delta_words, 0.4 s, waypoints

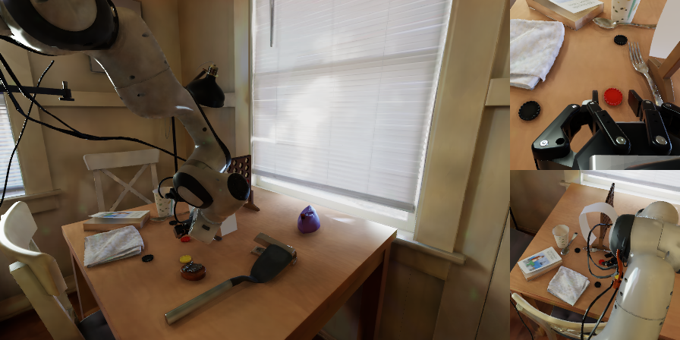R -224 389 758, -55 62 55, 71 0 70, 48. Camera 429, 0 23 97, 100 0 0

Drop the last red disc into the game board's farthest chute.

R right 3 down 5 away 5 tipaway 0 close 1
